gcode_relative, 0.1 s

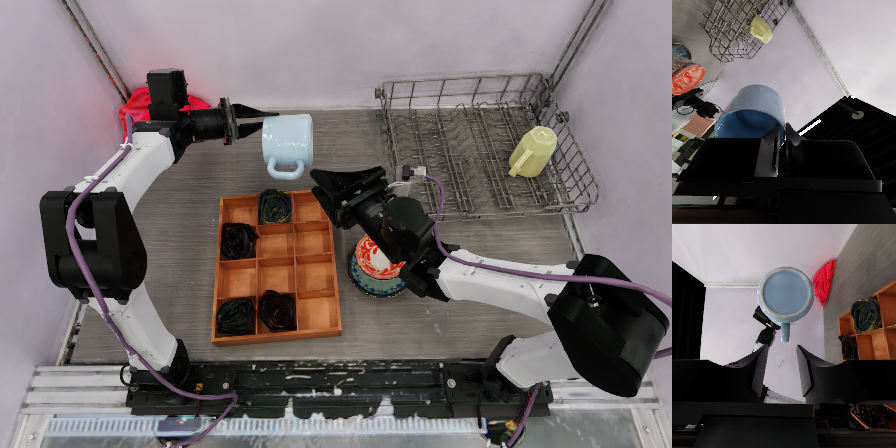R 304 26 271, 82 57 1, 0 1 -100, 44. L 438 118 295, 29 -93 -21, 72 7 69, 5. Camera -114 -8 855, 50 1 -87, -1 -100 -2

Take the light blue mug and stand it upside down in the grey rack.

T1 G91 G1 X0.0 Y0.0 Z0.0 A0.0 B0.0 C0.0 S43.9
T2 G91 G1 X0.0 Y0.0 Z0.0 A0.0 B0.0 C0.0 S0.0
